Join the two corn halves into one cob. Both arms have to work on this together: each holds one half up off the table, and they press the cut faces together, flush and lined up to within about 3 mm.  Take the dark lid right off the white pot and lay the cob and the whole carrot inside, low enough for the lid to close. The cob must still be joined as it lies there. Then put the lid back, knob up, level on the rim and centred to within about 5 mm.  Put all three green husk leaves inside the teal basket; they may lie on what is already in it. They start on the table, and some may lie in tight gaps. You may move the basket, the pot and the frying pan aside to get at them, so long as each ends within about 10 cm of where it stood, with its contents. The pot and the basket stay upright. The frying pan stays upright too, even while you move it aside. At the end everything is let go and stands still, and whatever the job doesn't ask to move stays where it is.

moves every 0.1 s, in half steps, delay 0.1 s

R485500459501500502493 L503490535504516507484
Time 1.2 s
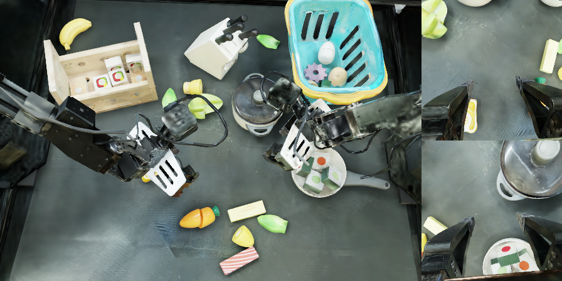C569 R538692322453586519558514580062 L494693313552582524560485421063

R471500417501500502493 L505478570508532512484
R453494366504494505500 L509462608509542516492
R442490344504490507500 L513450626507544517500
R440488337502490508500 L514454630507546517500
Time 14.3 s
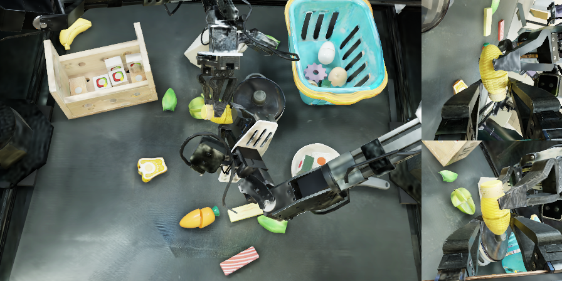C569 R513674332465532588543422546034 L507672328506558419528421445040

R505500503 L496500499
R505502503 L494500500
R505500503 L494502500
R505502503 L496502499
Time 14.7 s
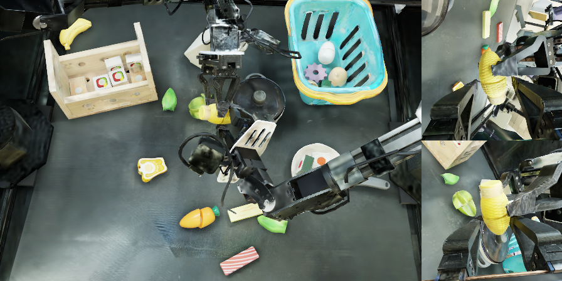C569 R512674332464532588543422546034 L508671329506558419528421445049

R504502501
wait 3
L495488516
L491474532
R521506487488496483490 L498464559513494496500
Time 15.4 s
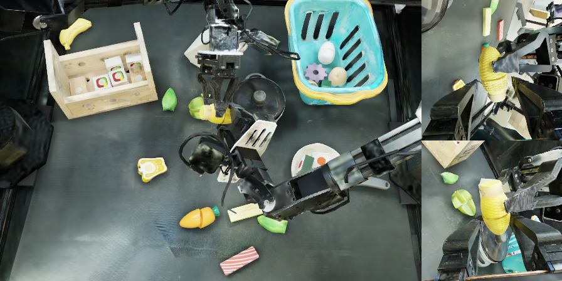C569 R512674332465532588543422546034 L507671329504558419528421445049

R540512475477492461490 L506458580527488493500
R559512460468488445490 L525478566548482487500
R570516450461486437490 L539494542565478481500
R575516445457484436490 L550510524573476479500
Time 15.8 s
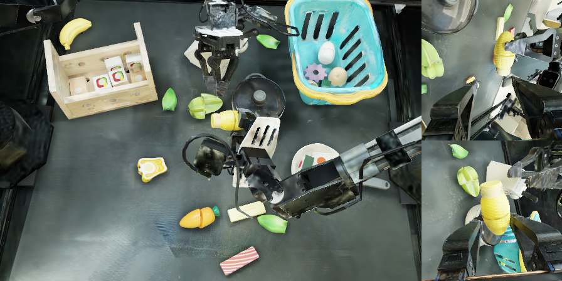C569 R520676329473552581519420557034 L508669340511572432531432434049

R576518442453482437490 L549518510575478478500
R576516442449480439490 L549522510572478477500
R575516445448478441490 L549522514572476475500
R560510458456484453490 L550518520573476473500
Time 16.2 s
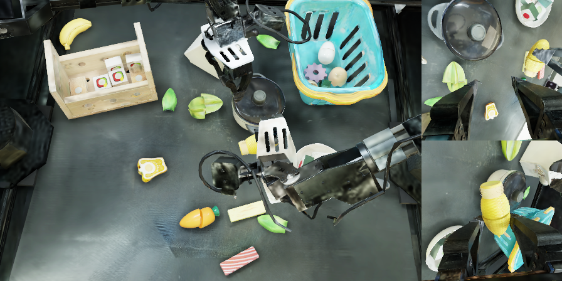C569 R534680319492579561479439577034 L517674343527592471538463415049

R547506464463488463490 L550516520573478471500
R524502478477494480490 L543510516561484474500
R507498489487498493490 L536504514552488477500
R497494497 L521494512533494485500
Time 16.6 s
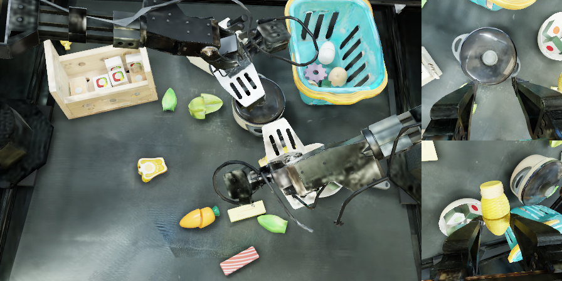C569 R542682314507589545462461584034 L524680345540591512548491413049

R493494498 L511492509517500493500
R493494498 L503494510507502496500
R494494500 L502496508
R494496500 L502494506
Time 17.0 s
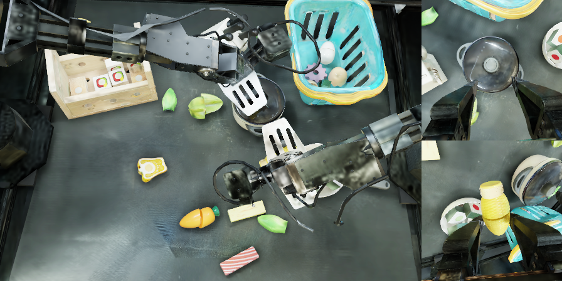C569 R542681314507590544462462584034 L526680345543588521549497413049

R496498499 L502492508
R497498499 L502492506
L501492504
L501494504
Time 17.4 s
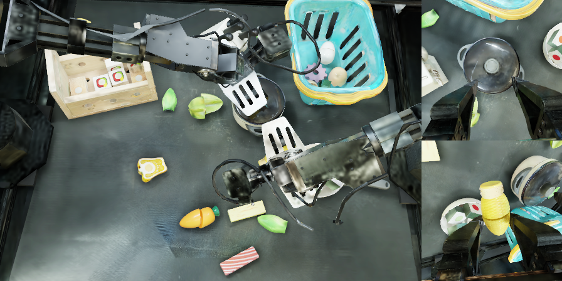C569 R542681314507590543463462585034 L526680346543587522549498413049

L501494502
L499496503
hold
hold
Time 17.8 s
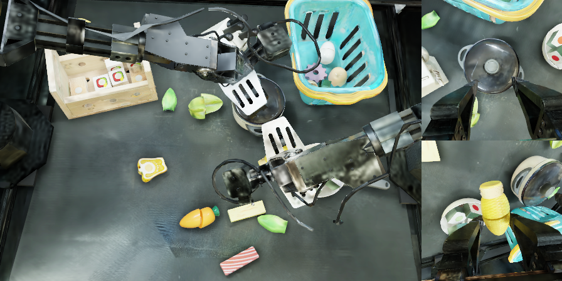C569 R542681313507590543463462585034 L526679346544587522549498413049

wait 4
L509514510
L518528517
L524548522
L529560520
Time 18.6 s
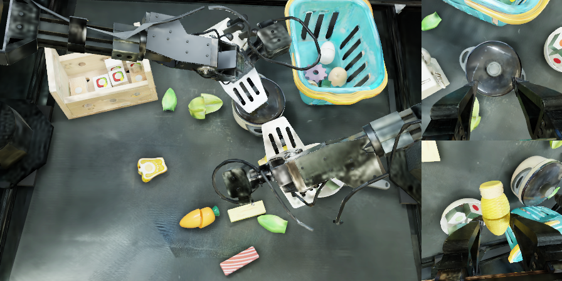C569 R542681313507590543463462585034 L527681348545587523549497413049

L527554506
L522546497
L517530495
L511520494
